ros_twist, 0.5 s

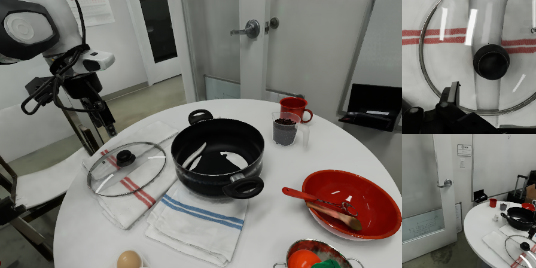R 452 156 153, 2 -1 -100, 0 100 -1, 87. Camera 335 -374 418, 54 63 -55, 70 -70 -12

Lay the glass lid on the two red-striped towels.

twist: {linear: {x: 0.001, y: 0.000, z: -0.002}, angular: {x: 0.00, y: 0.00, z: 0.00}}
gripper: {position: 0.088}
